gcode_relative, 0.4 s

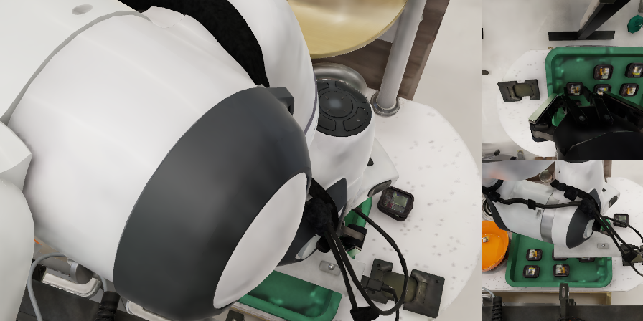R 530 -143 24, -1 1 -100, -5 100 1, 43. Camera 153 -209 954, 44 18 -88, 38 -93 0

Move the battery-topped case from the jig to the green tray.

G91 G1 X0.1 Y0.3 Z-2.3 A0.0 B0.0 C0.0 S33.3
